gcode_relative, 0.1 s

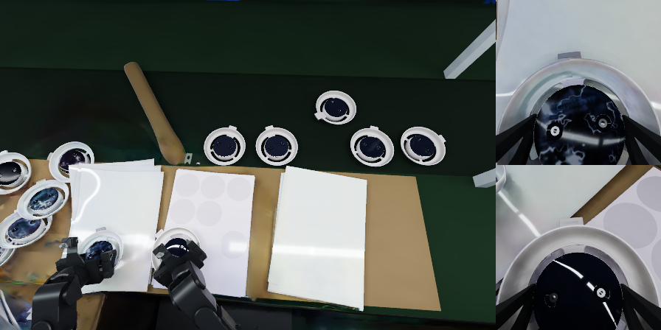R 305 106 42, 49 47 -73, 70 -71 1, 87. L 284 331 58, 52 9 -85, 19 -98 2, 87. Camera 304 -127 816, 35 5 -93, 6 -100 -3

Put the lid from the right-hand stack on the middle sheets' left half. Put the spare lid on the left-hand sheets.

T1 G91 G1 X0.0 Y0.0 Z0.0 A0.0 B0.0 C0.0 S79.7
T2 G91 G1 X0.0 Y0.0 Z0.0 A0.0 B0.0 C0.0 S79.4
